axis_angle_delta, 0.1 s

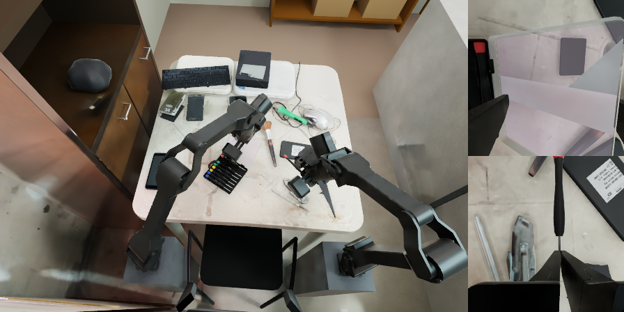R 268 -189 77, 34 16 -93, 64 -76 10, 0. L 401 21 65, 25 -1 -97, 80 -56 22, 86. Camera -116 45 866, 50 1 -87, 3 -100 0

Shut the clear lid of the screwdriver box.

right position: 0.9 -6.2 -0.1; rotation: 0.29 0.39 -0.87 5.1; gripper: 0.0
left position: -0.9 0.3 -0.6; rotation: 0.01 0.42 0.91 0.3; gripper: 8.6
